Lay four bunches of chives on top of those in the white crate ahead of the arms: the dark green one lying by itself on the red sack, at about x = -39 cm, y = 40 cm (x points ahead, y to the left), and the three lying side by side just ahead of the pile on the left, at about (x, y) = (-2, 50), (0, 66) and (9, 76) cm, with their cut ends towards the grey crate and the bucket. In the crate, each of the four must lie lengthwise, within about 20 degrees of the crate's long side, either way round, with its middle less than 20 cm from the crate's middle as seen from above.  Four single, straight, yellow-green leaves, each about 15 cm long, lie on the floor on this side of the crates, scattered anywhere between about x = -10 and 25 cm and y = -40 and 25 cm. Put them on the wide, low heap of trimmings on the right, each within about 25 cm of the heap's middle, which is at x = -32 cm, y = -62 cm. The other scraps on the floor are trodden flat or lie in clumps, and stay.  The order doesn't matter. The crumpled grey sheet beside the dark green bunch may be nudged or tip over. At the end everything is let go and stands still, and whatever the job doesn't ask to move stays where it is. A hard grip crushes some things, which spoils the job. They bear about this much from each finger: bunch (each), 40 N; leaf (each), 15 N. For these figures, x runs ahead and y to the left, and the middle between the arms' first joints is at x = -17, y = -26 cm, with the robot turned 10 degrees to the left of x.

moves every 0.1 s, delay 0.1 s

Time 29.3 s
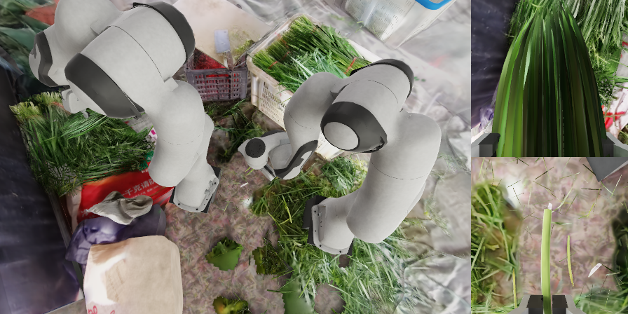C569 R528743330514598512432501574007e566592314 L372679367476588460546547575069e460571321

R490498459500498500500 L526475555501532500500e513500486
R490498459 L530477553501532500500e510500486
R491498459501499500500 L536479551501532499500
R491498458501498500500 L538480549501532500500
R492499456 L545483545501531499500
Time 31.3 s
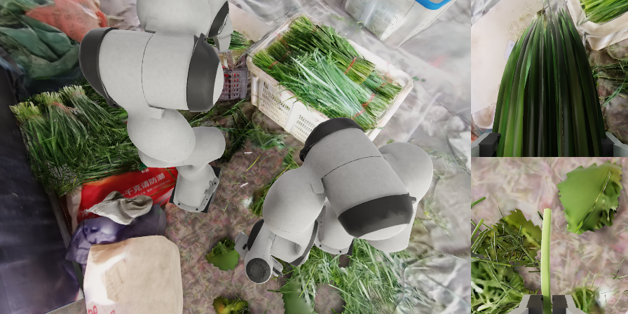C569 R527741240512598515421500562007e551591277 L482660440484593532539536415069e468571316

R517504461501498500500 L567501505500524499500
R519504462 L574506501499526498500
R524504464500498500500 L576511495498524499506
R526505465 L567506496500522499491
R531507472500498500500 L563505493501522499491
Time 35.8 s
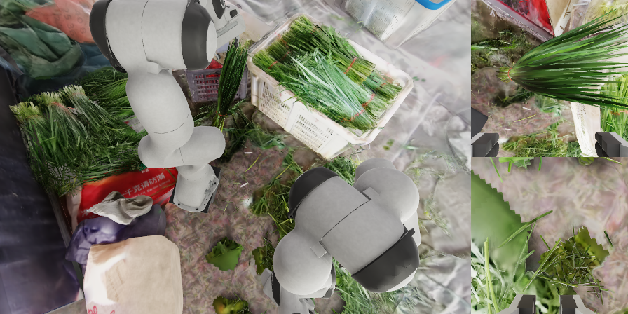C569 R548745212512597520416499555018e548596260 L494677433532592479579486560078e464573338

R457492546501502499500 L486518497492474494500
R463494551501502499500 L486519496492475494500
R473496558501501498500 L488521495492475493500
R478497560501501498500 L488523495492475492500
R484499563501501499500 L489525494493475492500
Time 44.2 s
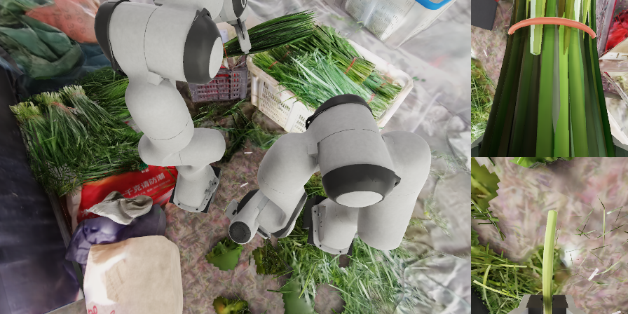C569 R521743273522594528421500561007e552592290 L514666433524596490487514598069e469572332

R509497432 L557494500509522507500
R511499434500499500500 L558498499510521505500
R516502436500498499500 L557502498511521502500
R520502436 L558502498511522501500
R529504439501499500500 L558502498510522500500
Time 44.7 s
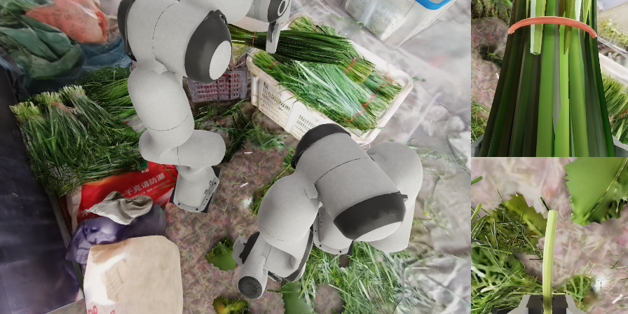C569 R530742234521593529418501558007e548595274 L547664431510599502532495595069e474575339

R534506443501498500500 L559502498510521499500
R545508451501498500500 L558508499510521498500
R550509459500498499500 L557513500510520497500
R558511472 L549528503508515497500
R561513478500499500500 L541539506506512497500
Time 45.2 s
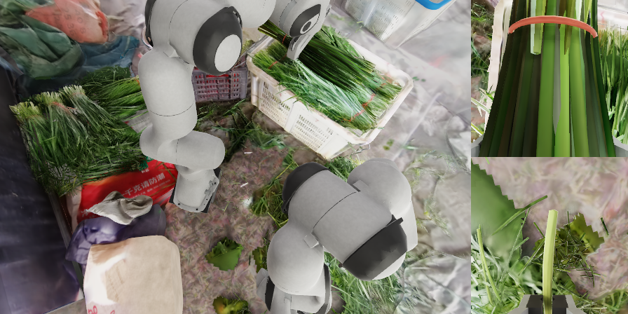C569 R551745212521593531416501554007e545600260 L573668430514598514562480576069e480580348

R563518485500498500500 L525545508503506499500
R561521485 L516542509
R546535492500499501500 L508529508
R532547498 L507521504
R512544501 L505516501
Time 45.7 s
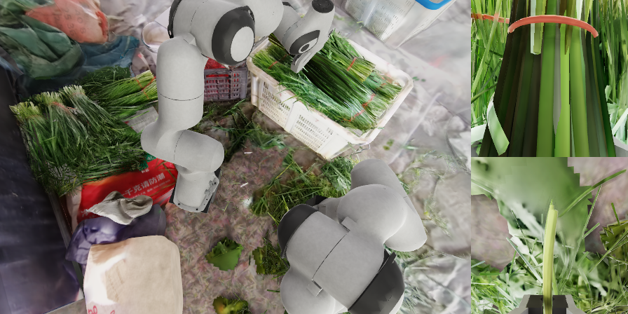C569 R582759206519592533414499551007e544610243 L582689433516597517567477570069e487589361

R503532501 L504514501
R496512500 L504508501
R499503500 L503504500
R502501500 L503502500
L503502500
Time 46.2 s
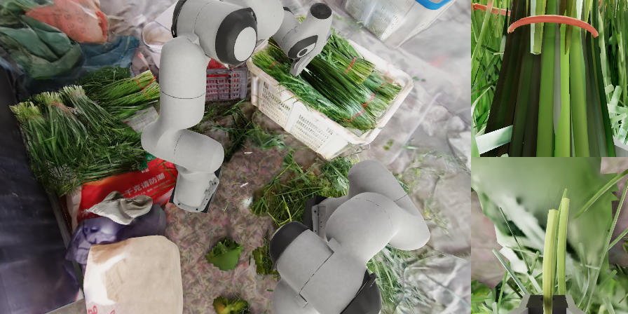C569 R583767206519592533414500551007e542619236 L582692433516597517567477570069e488591363

L503502500
L503502500
L503502500
L502502499
hold
hold
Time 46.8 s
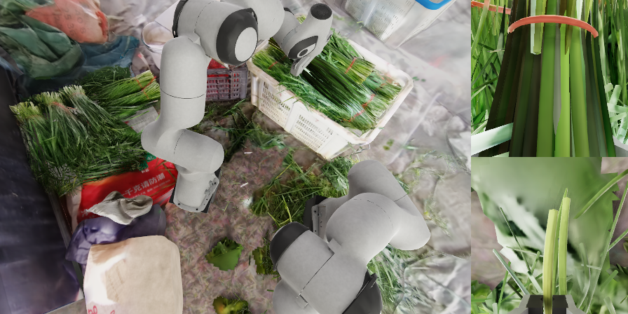C569 R583767206519593533414500552007e542619236 L583693433517597517567476570069e489591363

hold
R500500500500500500512 L500500500500501499514
R500500500500500500512 L500500500500501499510
R500500500500500500508 L499500500500500500508
hold
hold
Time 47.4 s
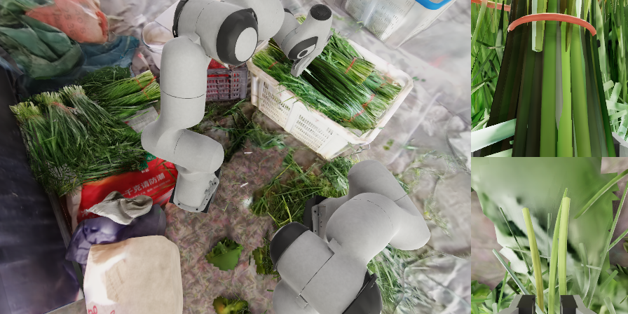C569 R583767207519593532414500552019e542619236 L583693433517597517567476570077e489591363

hold
R500493499 L498491498
R499487498 L496481496
R495473497500502500500 L492462492
R490465498500503499500 L489450490
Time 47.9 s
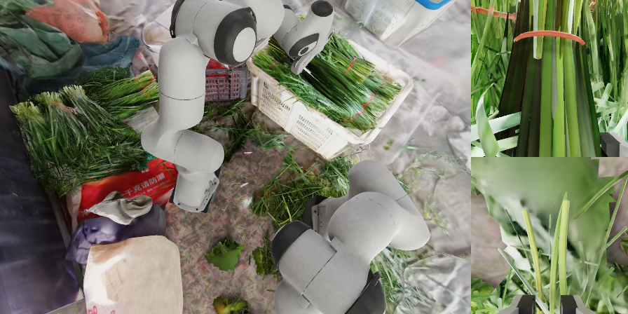C569 R583764206519593532415500552019e543616238 L582687432517597517567475570077e487588360

R475462502500510499500 L475446490499504501500
R464464506500517500500 L462450491499508503500
R454475510499521500500 L444470496498513504500
R453483513499523500500 L437485499498517505500
R452490513499525499500 L433496501498518505500
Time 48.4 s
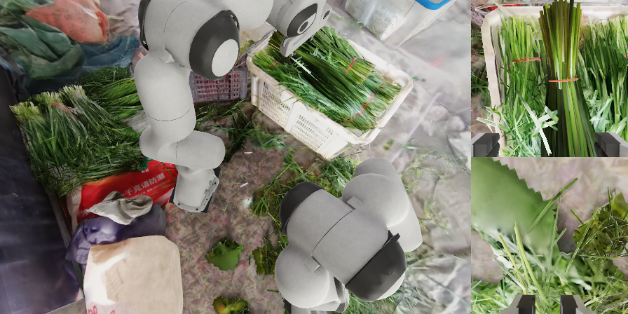C569 R566748208525594525433499574019e545602256 L563664429514598514578480559077e477576341

R451490513499525500500 L434494502500518505500
R453490518499526501500 L435492500501518505500
R457490524499527501500 L434493500501518505500
R464492532499528501500 L434497501500518505500
R467494537499528501500 L434498502500518505500
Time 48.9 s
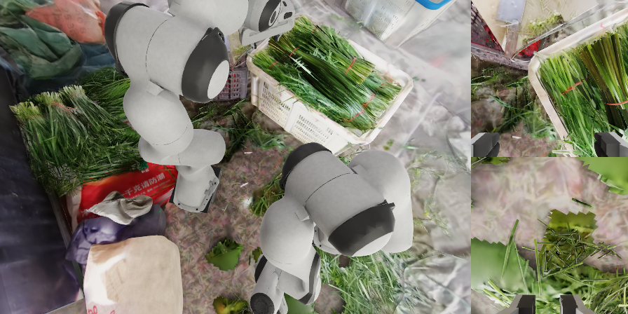C569 R538743219532595506483499598019e545598274 L524661429507599510596491525077e471571324

R473496542499528501500 L435499501501518504500
R476496544499528501500 L434501500501518503500
R481497548500527501500 L434504500501518503500
R484497549500526502500 L434506502501518503500
R489499550500525502500 L435508502501518503500
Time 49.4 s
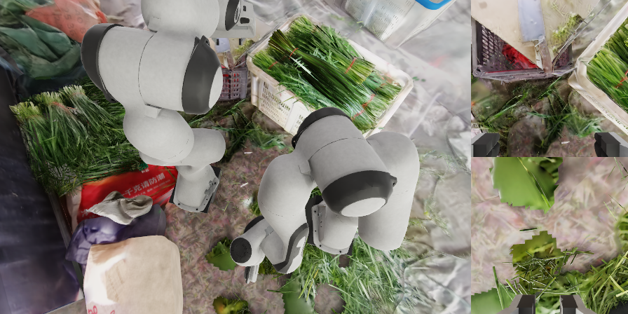C569 R526742241529595491530500595019e549595289 L493662430503600509600497494077e468571315

R492500551500525501500 L435509501501518502500
R497501552501526501500 L435511501500518502500
R499502552501527501500 L435512501500517502500
R506503551501527501500 L436515502500517502500
R510505551501527501500 L436517503500518502500
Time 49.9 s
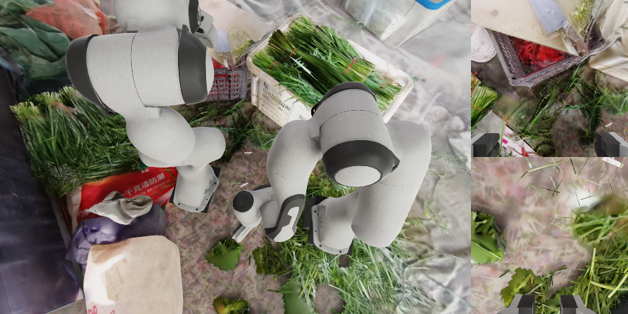C569 R522743269519596481572499569019e556593301 L458667430502600509592502462077e463571316

R515506550501528502500 L437518502499518502500
R519507548501528501500 L437518503499517502500
R524509545501527501500 L437519504499517502500
R526511544501527501500 L437522504499517502500
R530512540501526501500 L439526504499515502500
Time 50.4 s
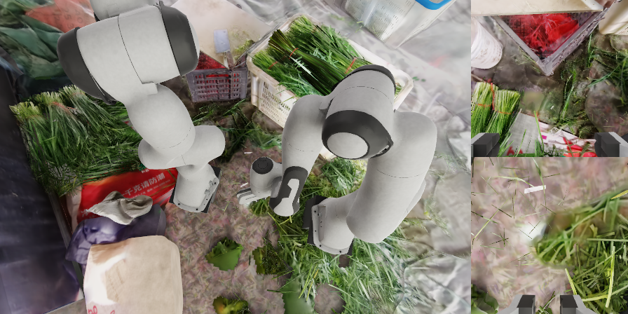C569 R531746295506597477597499522019e564594314 L424677430501600506575504434077e457572327

R533512539501525500500 L441529505500515502500
R535512538502525500500 L444534506500514501500
R535512537502525500500 L445538506500513501500
R536512535501524500500 L449543507500512501500
R536512537501524500500 L452546508501510501500
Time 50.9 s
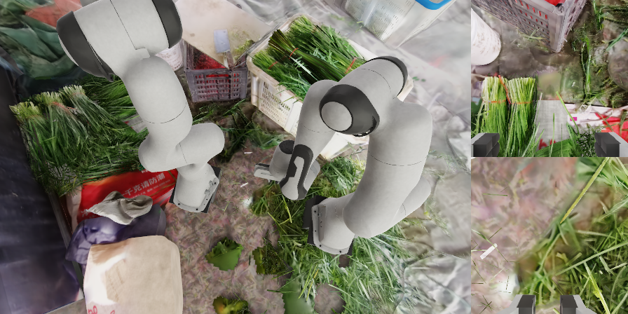C569 R551753318495598481595499470019e574600329 L391697431499600505552505415077e445580348

R536513538501525500500 L458551509501508501500e477530545
R535514537501525500500 L461553510501507501500e473534541
R533518535501523499500 L467557511500506501500
R532522535501522499500 L469558510500505501500
R519537521500514500500 L474560510501503500500
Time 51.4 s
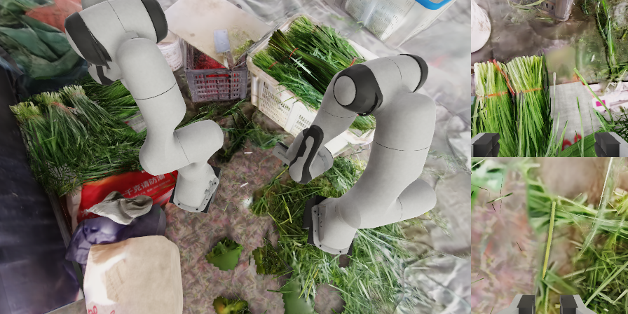C569 R570761338489599487572499430019e588611343 L372726434498600505541505409077e431597367

R507549509500506501500 L479562512501502500500e460548518
R497550499 L482559511e461548512
R495542498 L482554510
R495526498 L488538508
R497518498 L496526509
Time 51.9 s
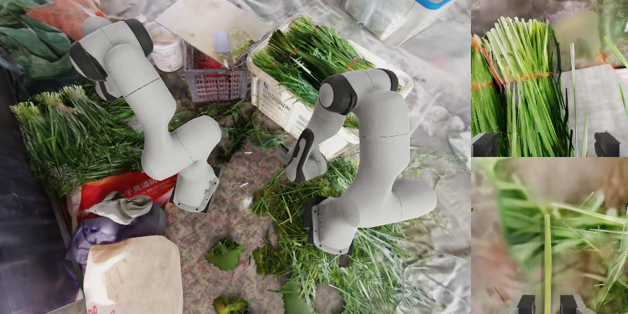C569 R570781339487598488568500427019e589630352 L363753437498600505540506408077e416617375

R499508499 L498509504e489509497
R500503500 L497502500e490502494
L498499499
hold
L503500502
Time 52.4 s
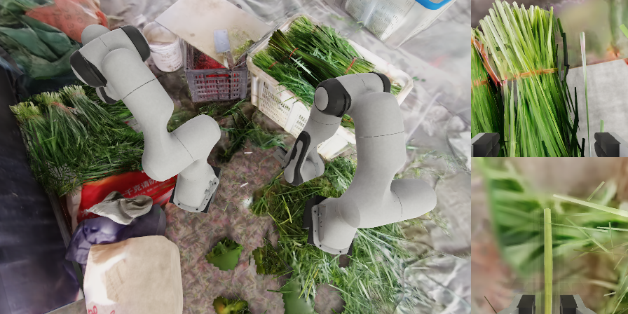C569 R570784339487598488568500427019e587635353 L362757438498600506539506408077e413623375

hold
hold
hold
hold
hold
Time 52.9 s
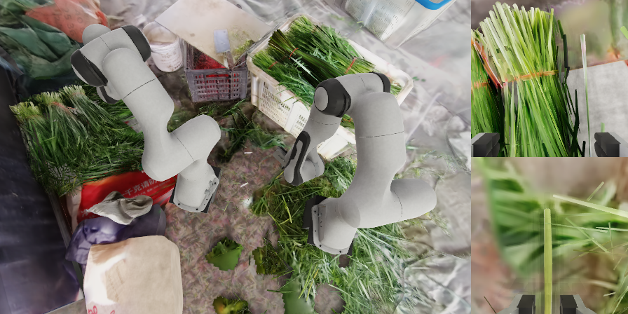C569 R570784339487598488568500427019e587635353 L362757439498600506540506408077e413624376

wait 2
R500504500 L498507502500497500500
R500507500 L496514504500494500500
R500509500 L494526506500494500500
R500508500 L494532507500494501500e491532505
R500505500 L495531505500496501500e490530502
R500503500 L496526503
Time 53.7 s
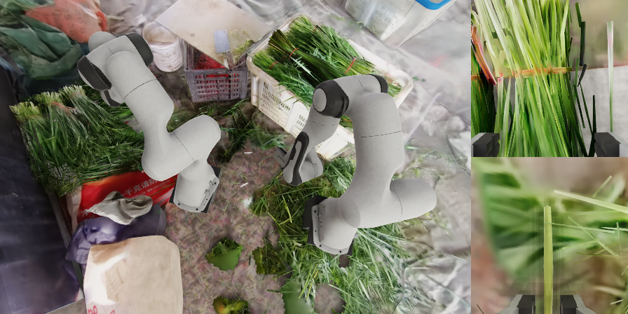C569 R570787339487598488568500427019e587637353 L361767440497600505548506412077e412632378

R501503500 L497520502
R501503500 L498518503
R501503500 L499517503
R500503500 L498516502
L498509501
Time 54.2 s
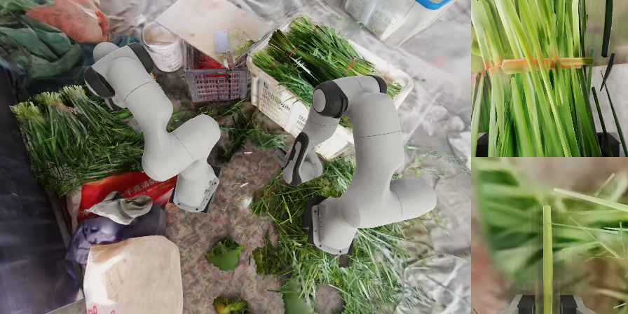C569 R570788339487598488568500427019e587638353 L361777441497600506549506413077e410641378

R501501500 L498503501
R501500500500500500491 L499499501500500500495
R501500500500500500491 L499500500500500500495
L500500500500500500491
L500501500500500500491
